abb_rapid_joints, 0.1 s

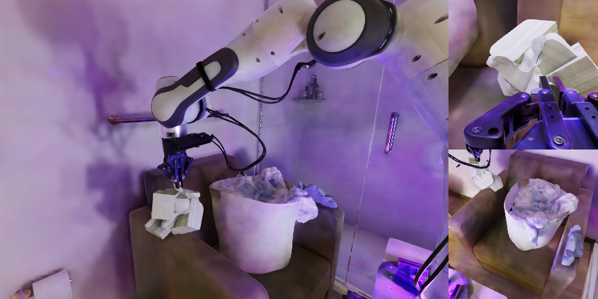R joints 15 35 -6 -86 0 121 12, 697 110 153, -1 -8 -100, 1 100 -8, 10. Camera 116 532 439, 65 -73 -23, -75 -66 1
MoveAbsJ [14.8,35.3,-5.8,-85.9,-0.1,120.7,11.7], vmax, fine, tool0;
g_MoveTo 9.9;

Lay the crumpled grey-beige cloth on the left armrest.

MoveAbsJ [15.8,32.8,-5.9,-94.6,-0.2,127.7,12.7], vmax, fine, tool0;
g_MoveTo 0.0;
